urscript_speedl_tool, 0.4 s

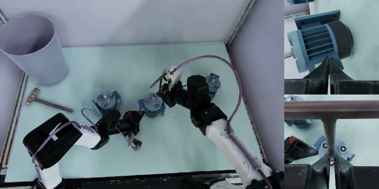R 82 702 389, -69 39 61, 67 1 74, 7. L 17 862 361, 88 35 33, -33 94 -12, 2. Camera 926, 2 88 47, 100 -2 0

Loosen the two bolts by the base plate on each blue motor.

speedl(in_tool([-0.010, -0.003, -0.005, -0.60, -0.01, 0.21]), a=5) # right
rq_move(255) # right
speedl(in_tool([0.000, 0.000, 0.000, 0.00, 0.00, 0.00]), a=5) # left
rq_move(250) # left
